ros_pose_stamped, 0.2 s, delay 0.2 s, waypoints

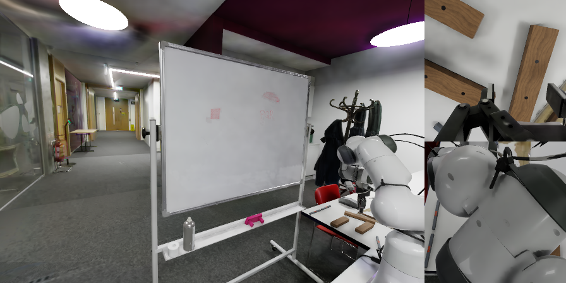R 599 326 79, 1 0 -100, 89 46 1, 66. Camera -859 -121 665, 49 86 -13, 87 -49 4
pose: {position: {x: 0.5987, y: 0.3255, z: 0.0786}, orientation: {x: 0.519, y: 0.855, z: 0.004, w: 0.004}}
gripper: {position: 0.0665}

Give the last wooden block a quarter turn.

pose: {position: {x: 0.6286, y: 0.3298, z: 0.0720}, orientation: {x: 0.594, y: 0.804, z: 0.000, w: -0.003}}
gripper: {position: 0.0659}
